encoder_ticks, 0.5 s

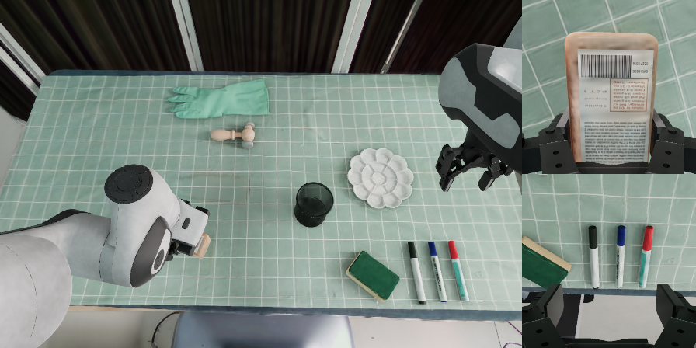R joints 4 11 -17 -113 -4 102 -62, 480 -376 240, -37 -4 -93, 10 -100 0, 66. L joints -6 -3 0 -162 0 159 53, 365 207 86, -1 0 -100, -97 26 1, 47. Camera 191 -7 873, 41 5 -91, 8 -100 -2
2099,2170,1854,766,2006,3208,1344,66,1974,2016,2044,207,2047,3854,2654,47

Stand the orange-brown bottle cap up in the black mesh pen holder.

2126,2124,1874,735,2011,3213,1389,66,2008,1994,1990,185,2304,3918,2450,8
